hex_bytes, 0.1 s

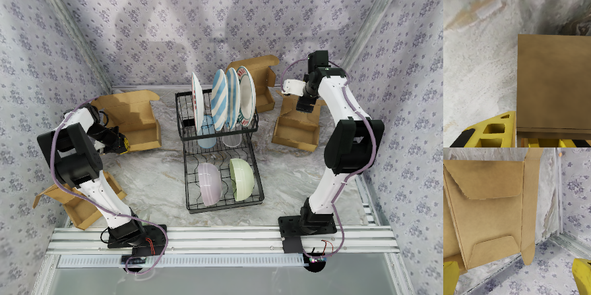R 332 667 626, 14 85 50, 22 -52 82, 85. L -401 794 460, 33 94 8, -21 -2 98, 2. Camera 852, -1 86 50, 100 1 0

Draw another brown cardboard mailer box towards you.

8008008008008008001628157FE83080D8027FEFFF
